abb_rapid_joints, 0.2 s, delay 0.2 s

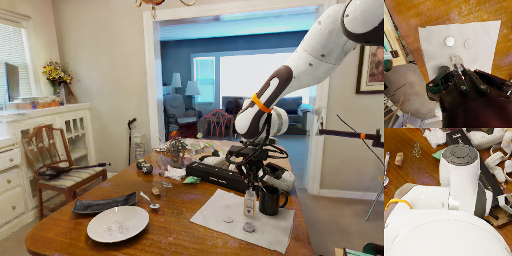R joints -13 4 -23 -138 3 141 57, 396 -285 131, -1 4 -100, 99 -10 -1, 15. Camera 225 542 535, 45 -87 -20, -89 -46 -1
MoveAbsJ [-13.4,3.5,-22.7,-137.7,3.4,140.7,56.7], vmax, fine, tool0;
g_MoveTo 14.7;

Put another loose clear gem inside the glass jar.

MoveAbsJ [-13.0,4.9,-22.7,-138.0,1.9,144.0,59.4], vmax, fine, tool0;
g_MoveTo 0.2;
